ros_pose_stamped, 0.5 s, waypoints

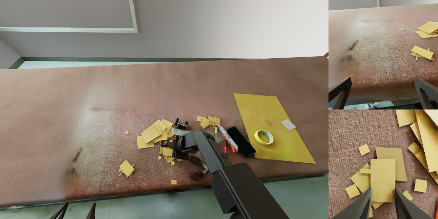R 586 -75 16, 0 37 -93, 100 -8 -3, 36. L 376 291 76, 94 -1 -35, -2 -100 -3, 99. Camera 426 -17 658, 55 -2 -84, -1 -100 1
right_pose: {position: {x: 0.5859, y: -0.0752, z: 0.0163}, orientation: {x: -0.725, y: -0.662, z: -0.129, w: 0.138}}
right_gripper: {position: 0.0356}
left_pose: {position: {x: 0.3763, y: 0.2909, z: 0.0759}, orientation: {x: -0.822, y: 0.016, z: -0.569, w: 0.008}}
left_gripper: {position: 0.0991}

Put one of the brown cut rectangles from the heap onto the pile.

right_pose: {position: {x: 0.5271, y: -0.0337, z: 0.0657}, orientation: {x: -0.739, y: -0.637, z: -0.156, w: 0.155}}
right_gripper: {position: 0.0310}
left_pose: {position: {x: 0.3765, y: 0.2909, z: 0.0758}, orientation: {x: -0.820, y: 0.017, z: -0.572, w: 0.009}}
